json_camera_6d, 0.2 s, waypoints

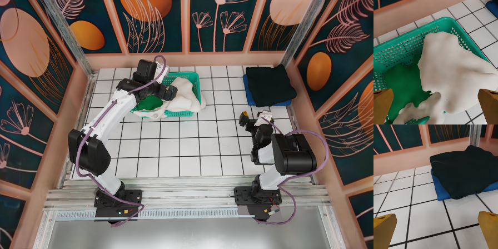R 332 -44 994, 11 -76 64, 98 17 4, 93. L -105 -166 902, 32 -20 93, 89 40 -22, 93. Camera 946, -1 -49 -87
{"right": {"position": [0.332, -0.044, 0.994], "rotation": [0.144, -0.629, -0.764, 0.984, 0.173, 0.043], "gripper": 0.093}, "left": {"position": [-0.105, -0.166, 0.902], "rotation": [0.329, -0.893, -0.307, 0.889, 0.403, -0.217], "gripper": 0.093}}

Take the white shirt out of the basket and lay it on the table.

{"right": {"position": [0.332, -0.044, 0.994], "rotation": [0.144, -0.629, -0.764, 0.984, 0.173, 0.043], "gripper": 0.093}, "left": {"position": [-0.086, -0.160, 0.904], "rotation": [0.398, -0.889, -0.226, 0.858, 0.448, -0.251], "gripper": 0.093}}
